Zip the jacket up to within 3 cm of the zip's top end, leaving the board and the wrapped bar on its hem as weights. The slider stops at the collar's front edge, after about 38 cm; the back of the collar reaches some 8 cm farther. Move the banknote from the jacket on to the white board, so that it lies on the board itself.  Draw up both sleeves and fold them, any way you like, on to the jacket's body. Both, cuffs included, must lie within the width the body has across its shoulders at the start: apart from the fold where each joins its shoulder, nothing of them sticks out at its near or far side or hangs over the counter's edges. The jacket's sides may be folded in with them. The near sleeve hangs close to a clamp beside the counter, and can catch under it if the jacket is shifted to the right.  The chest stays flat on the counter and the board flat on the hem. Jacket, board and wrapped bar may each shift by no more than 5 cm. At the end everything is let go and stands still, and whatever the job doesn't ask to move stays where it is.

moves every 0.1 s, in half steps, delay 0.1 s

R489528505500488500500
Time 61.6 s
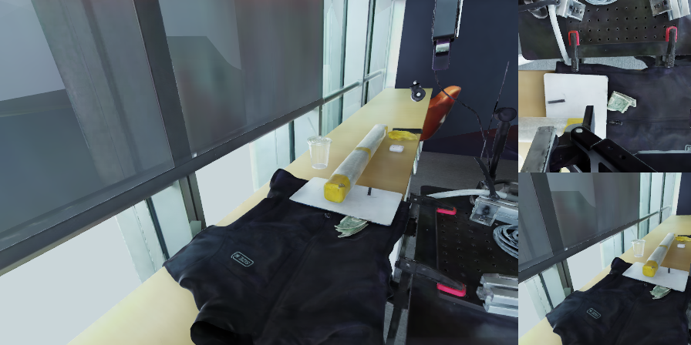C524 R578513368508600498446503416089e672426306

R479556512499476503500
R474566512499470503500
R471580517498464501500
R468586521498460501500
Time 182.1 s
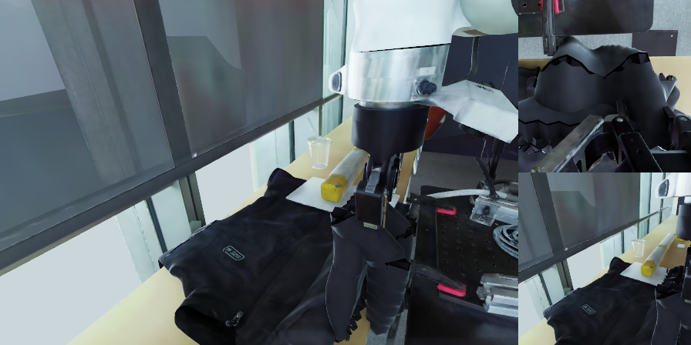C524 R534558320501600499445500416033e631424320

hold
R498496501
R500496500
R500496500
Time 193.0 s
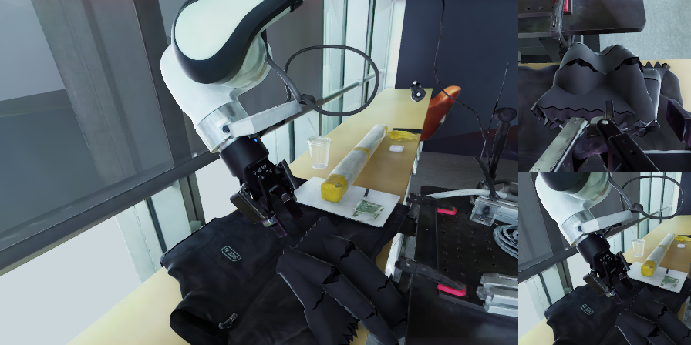C524 R509568338551579466444500417055e582466341

R484506501
R486498500
R490492499
R494490499
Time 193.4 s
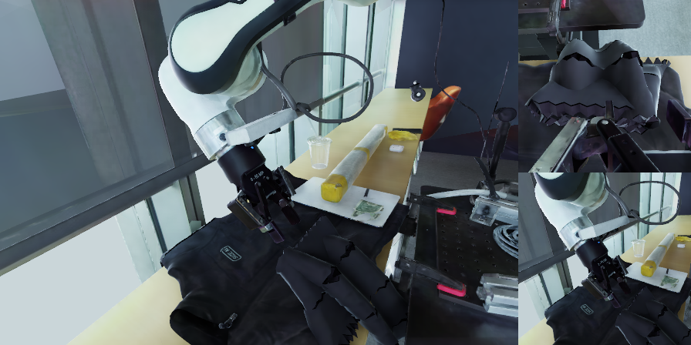C524 R507570338551579465444500417055e580469341

R500494500
R503498501
R506500501
R506500501
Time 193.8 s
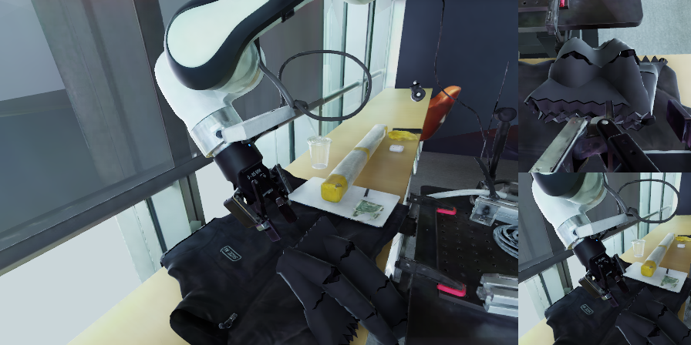C524 R506569338550579466444500417055e580470341

R506500501
R506500501
R506500501
R506500501
R506500501
R506500501
R504498502
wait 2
R500496500
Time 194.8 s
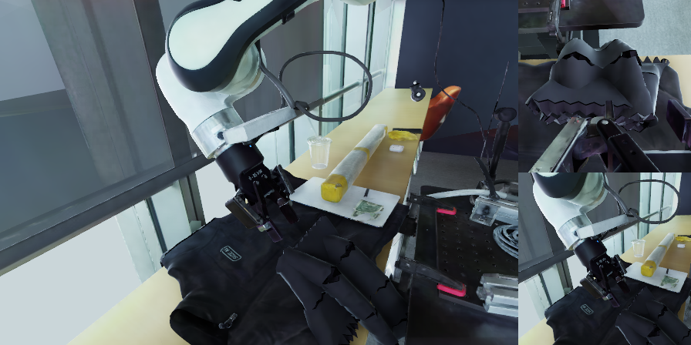C524 R507569338551579466444500417055e580469341

hold
hold
hold
hold
hold
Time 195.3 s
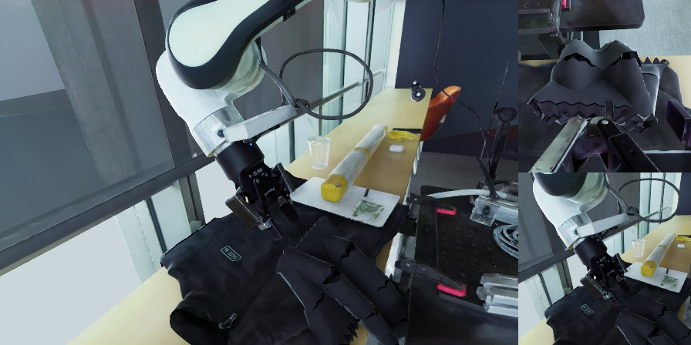C524 R507568338551579466444500417055e580469341

hold
R484504527506500508506
R472508555511500517506
R461508579515500523500
R472504562511498519500
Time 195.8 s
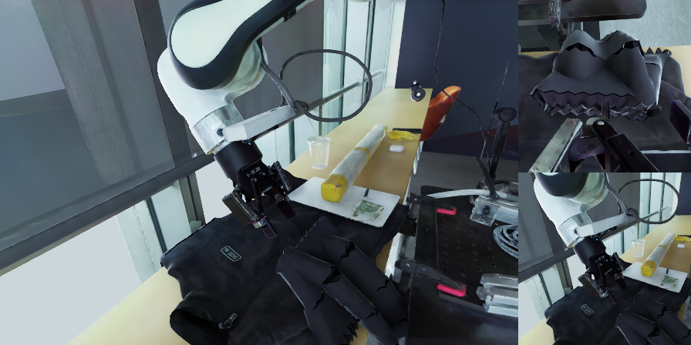C524 R504570342547583468443501418061e581468342

R474502565512496521505
R470504570513496523505
R464508579515494526500
R475506560511494519500
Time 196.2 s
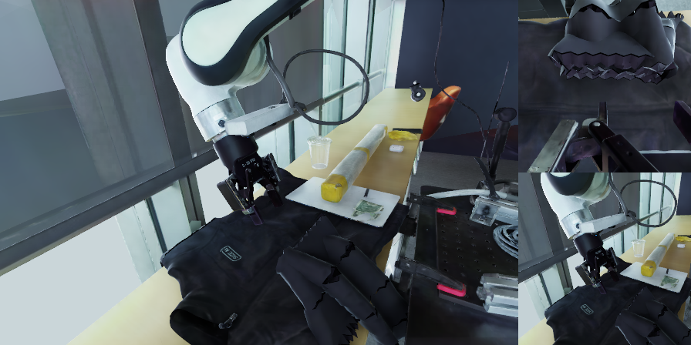C524 R499570353537589475442500418066e582466343

R474506563512494518505
R470508568513494520505
R463510578517494525500
R462514583518496527505
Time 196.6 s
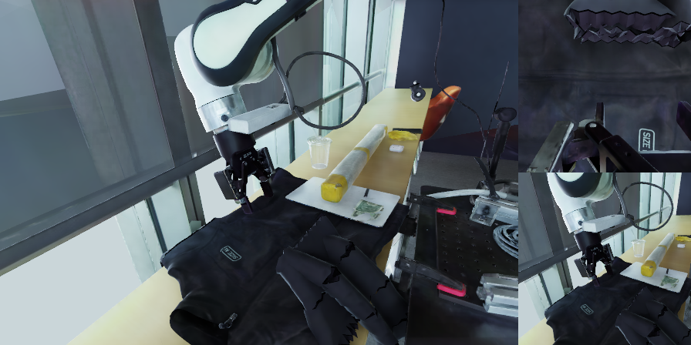C524 R494571363527594482443500418071e584464344

R462518588518496527505
R465520585518494527500
R467528584517494525500
R468534581515494523500
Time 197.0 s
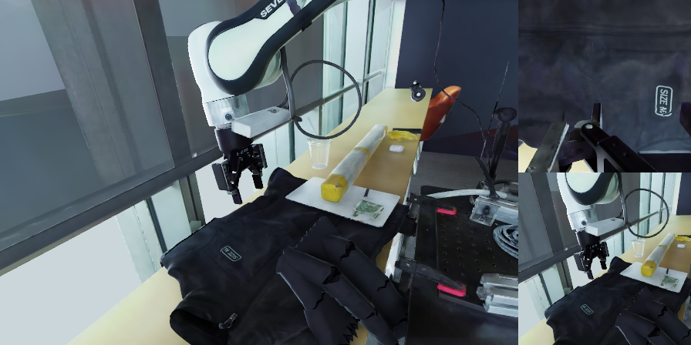C524 R487574378511599492442500418076e585464346

R467538580514494522500
R464544579514494522506
R462552580514494522506
R460560581513494520505
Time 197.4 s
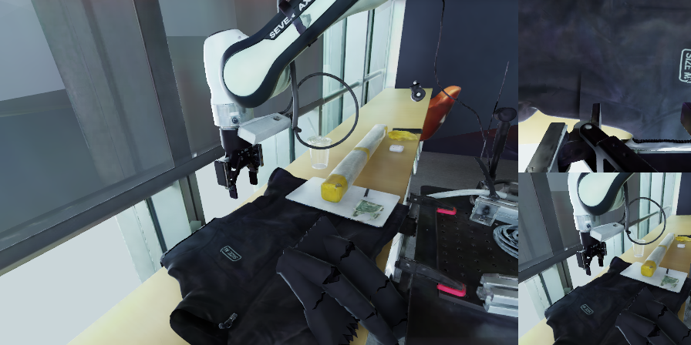C524 R483578391500600500442500418082e585465349

R468550557509494513500
R467552558510494515500
R460552563511494517500
R455552570513494520500
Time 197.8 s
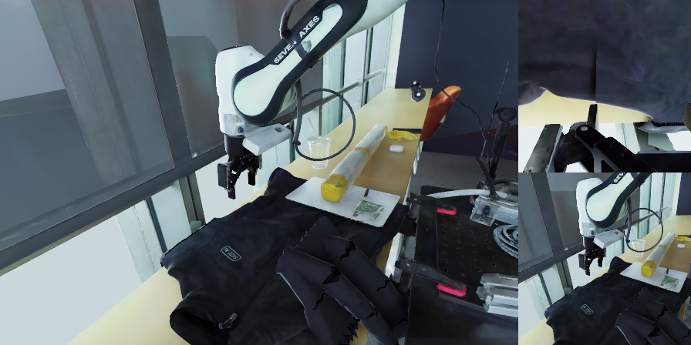C524 R480584400491599506443500418082e585468351

R462548559510496515500
R463546553511496512506
R462540547509496511506
R459536544509494511505
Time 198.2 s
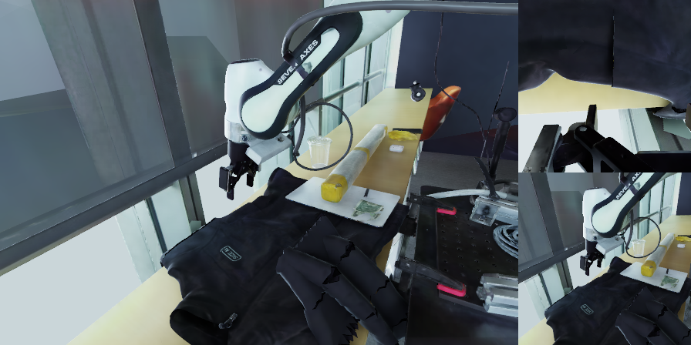C524 R478589408484598511442500418089e584472354

R463534539507494510500
R467532537506494508500
R471530532504494507500
R471528529504494507500
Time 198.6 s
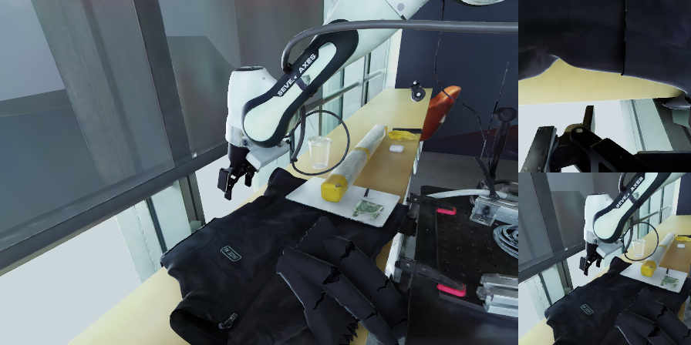C524 R476591412481597513442500418088e583475355

R472526526504496507500
R471526524504496507500
R472526523505496504500
R474524519504494502500
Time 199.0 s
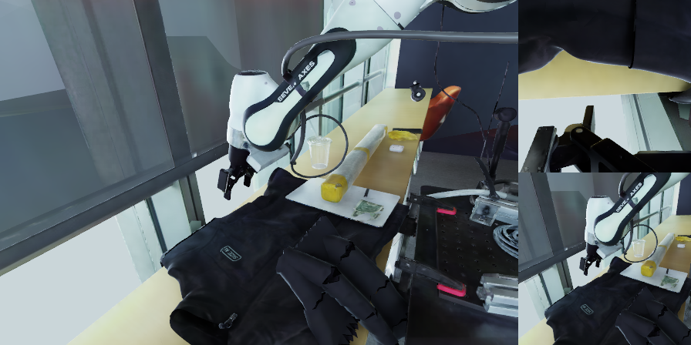C524 R475592415478596515442499418088e583478356

R477522515504494502500
R479518512502494503500
R481518511
R482516509
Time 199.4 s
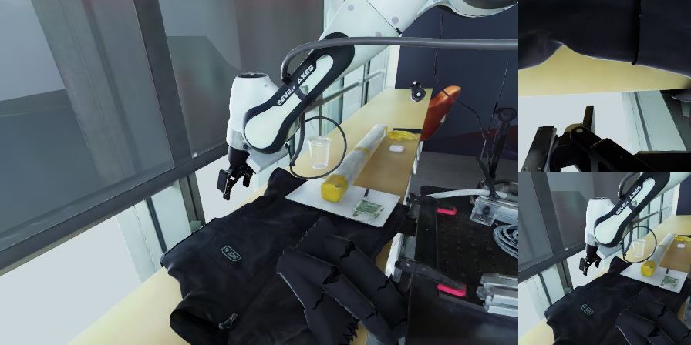C524 R474593416477596516443500418088e582479356

R483516507
R482514505
R483508504
R485500503
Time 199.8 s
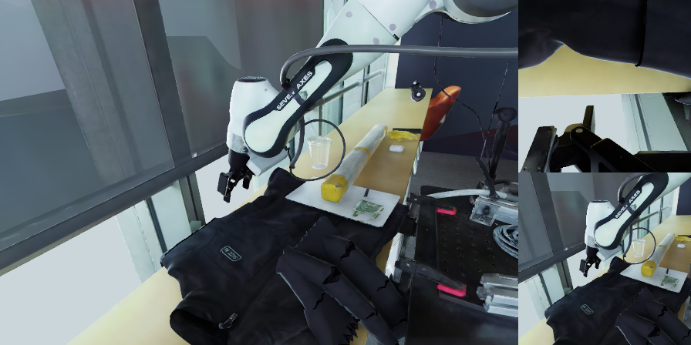C524 R473596416477596516444500417088e582481357

R491494501
R494492499
R501494497
R503498498
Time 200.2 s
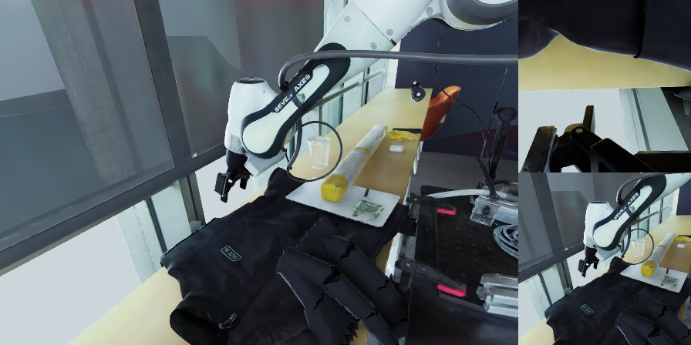C524 R471595417475596516445500417088e582483357

R507500496
R507500496
R507500496
R507500496
R507500496
R506500498
R505500497
R505498497
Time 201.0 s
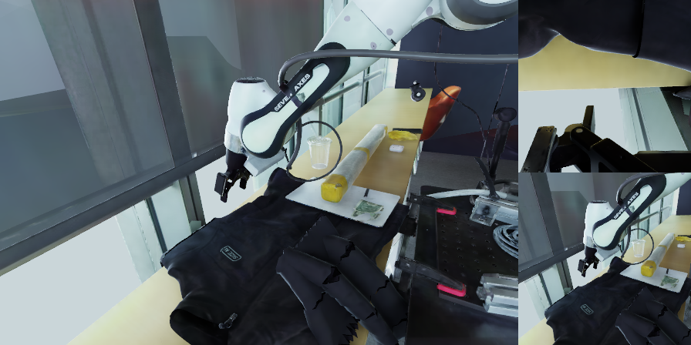C524 R471595417475596516445500417088e582483357

R503498498
R503498498
R503498498
R503496498
R502496499
R502496499
R502496499
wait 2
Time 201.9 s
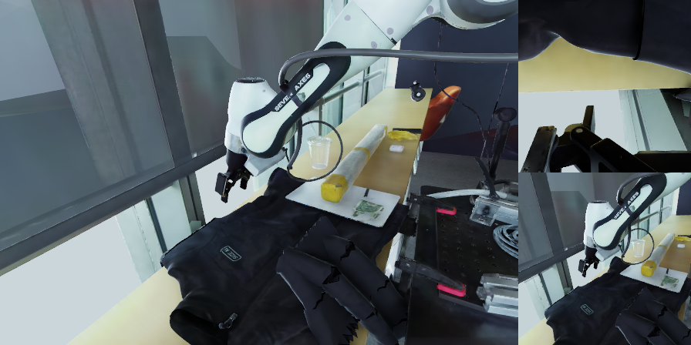C524 R472595417476596516445500417088e582483357

hold
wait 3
R496522505
R492544510
R490564514
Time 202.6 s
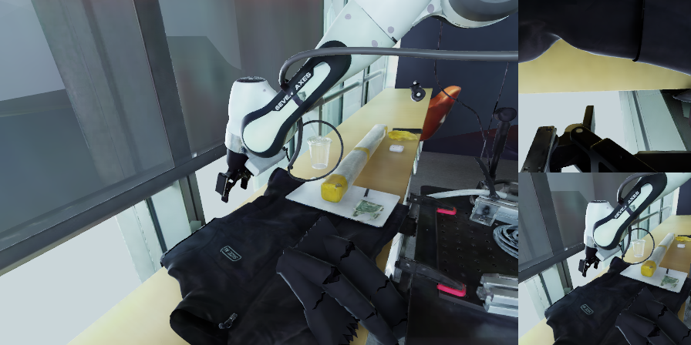C524 R472596416476596515445500417088e582483357

R486578519
R481576522
R475566524
R476556521
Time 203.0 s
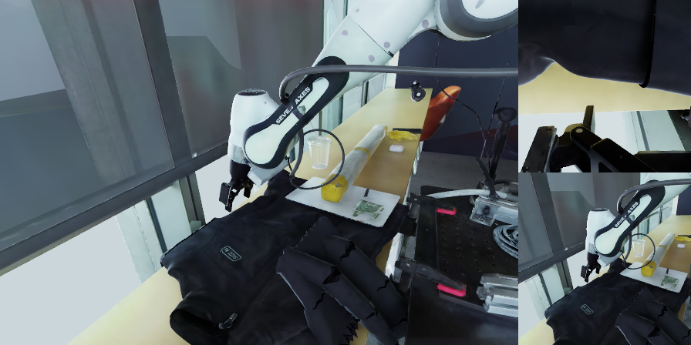C524 R474605416479597514444500417088e581488358

R476546518503500505500
R486536512
R496526505
R504522499
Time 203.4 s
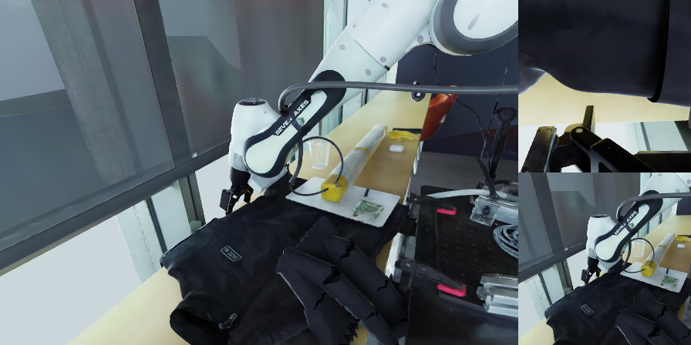C524 R473609417478596515444500417088e580492359

R513518494
R519518489
R526516485
R529514483
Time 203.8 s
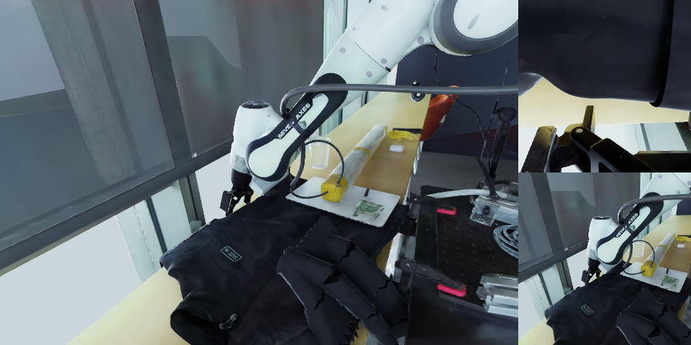C524 R473609416475596516445499417088e580491359

R533512481
R534510482
R534510482
R529510483
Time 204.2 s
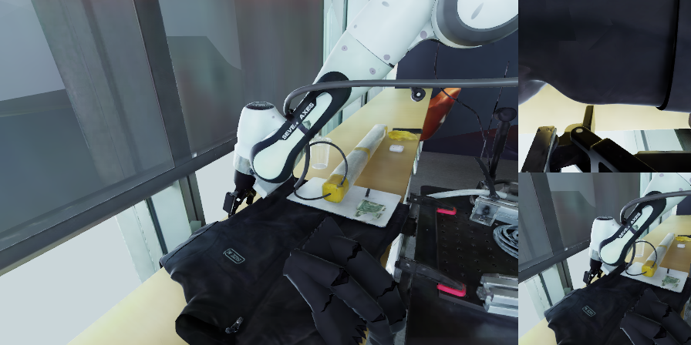C524 R476610415475596515445499417088e581489358

R524510486
R519510489
R516510492
R516510494
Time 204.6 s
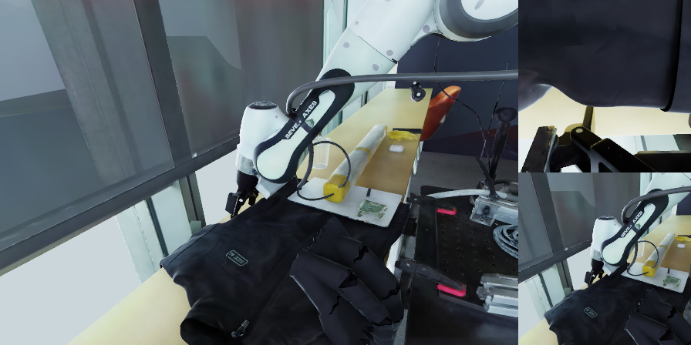C524 R477610414475596515445499416088e581487358

R512510497
R509508499
R506504501
hold
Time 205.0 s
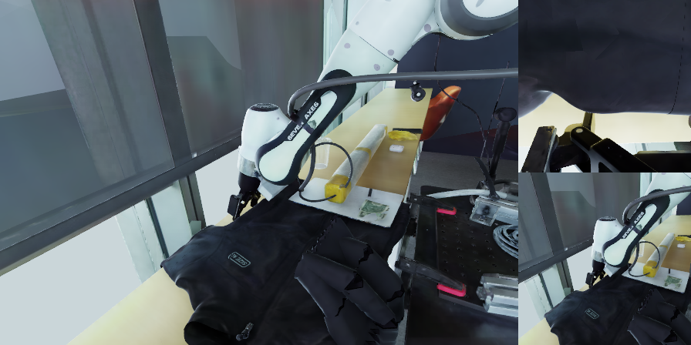C524 R478611413476596515445499417088e581486358

hold
hold
hold
hold
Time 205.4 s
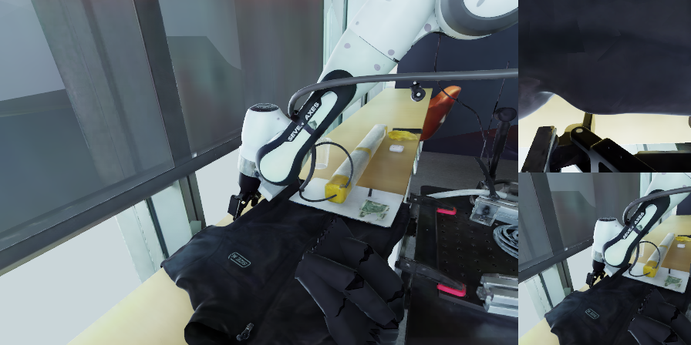C524 R479611413476596516444500417088e581486358

hold
hold
hold
hold
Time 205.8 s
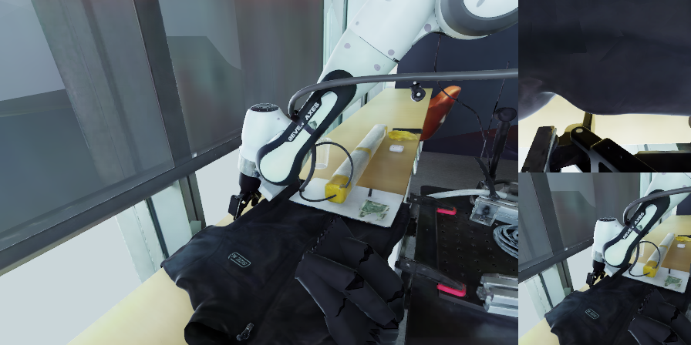C524 R479611413477596516444500417088e581486358

hold
hold
hold
hold
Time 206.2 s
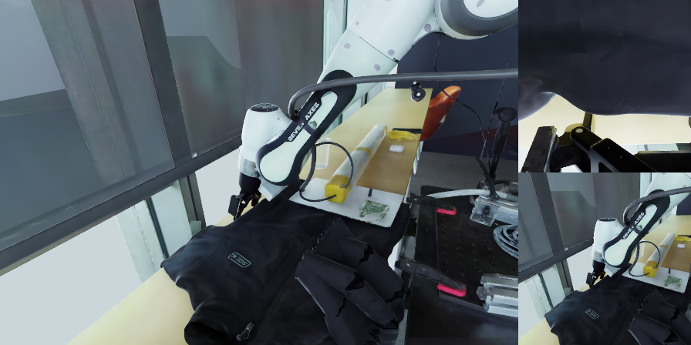C524 R479611413477596516444500417088e581486358

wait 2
R491486504
R484470506
R477444498
R471420493
R465412480
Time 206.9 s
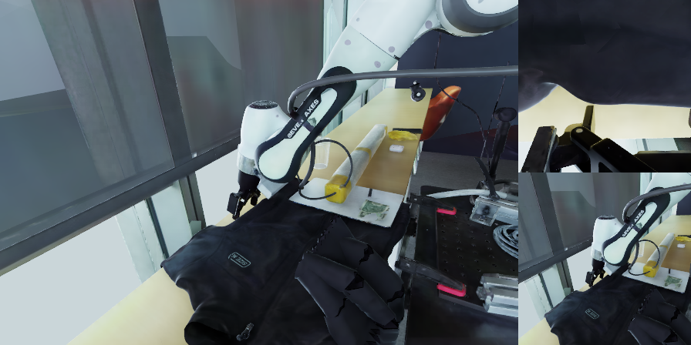C524 R478608413477596516445500417088e581485357

R463412469
R457434449
R451458434
R460478443
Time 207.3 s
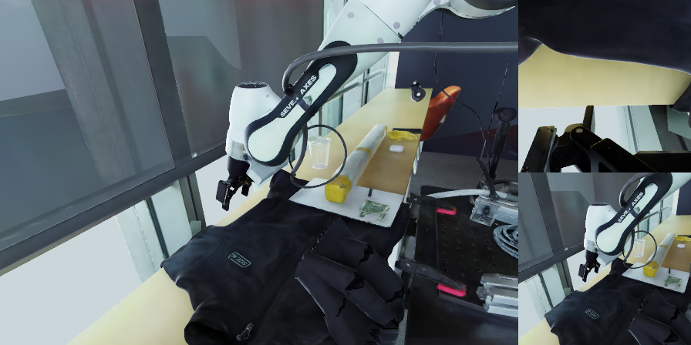C524 R471596406476596515445500416088e581479353

R455490443
R453494452
R451494456
R458496473
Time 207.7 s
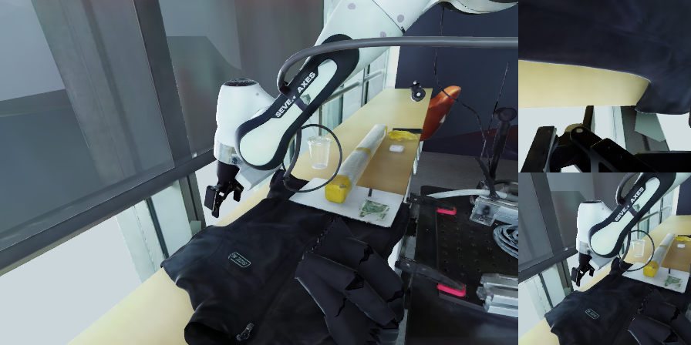C524 R467595396477596515445500416088e579478349

R460498479
R461502485
R461504488
R461506488
